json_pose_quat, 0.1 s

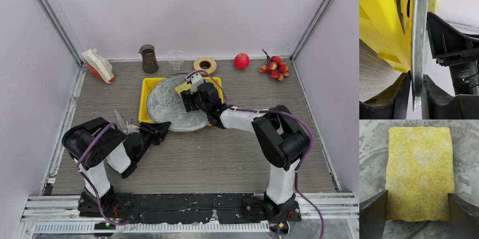R 441 -4 86, 77 47 -42, 55 -83 8, 65. L 302 95 79, 89 -41 -19, 21 0 98, 10. Camera -115 2 853, 50 5 -87, 5 -100 -3
{"right": {"position": [0.441, -0.004, 0.086], "rotation": [0.122, -0.802, -0.262, -0.522], "gripper": 0.065}, "left": {"position": [0.302, 0.095, 0.079], "rotation": [0.550, 0.630, 0.446, 0.320], "gripper": 0.010}}

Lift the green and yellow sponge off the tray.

{"right": {"position": [0.389, -0.042, 0.056], "rotation": [0.082, -0.858, -0.283, -0.421], "gripper": 0.023}, "left": {"position": [0.308, 0.102, 0.080], "rotation": [0.540, 0.624, 0.451, 0.340], "gripper": 0.000}}
